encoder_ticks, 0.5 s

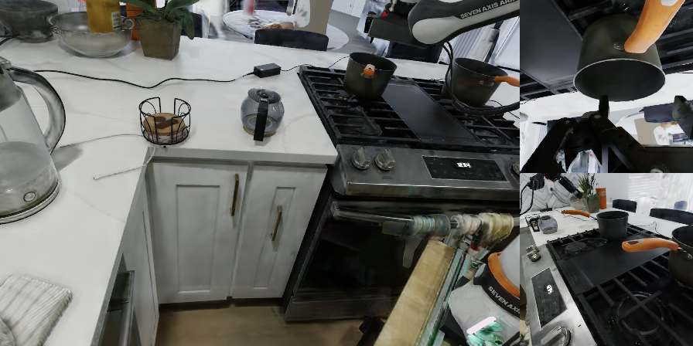R joints -12 -8 -14 -122 -48 143 71, 544 -346 243, 29 -62 -73, 91 42 0, 59. Camera 209 635 461, 45 -64 -62, -74 -66 14
1911,1960,1884,655,1503,3671,2856,59

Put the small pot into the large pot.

1909,2026,1888,659,1449,3677,2971,59
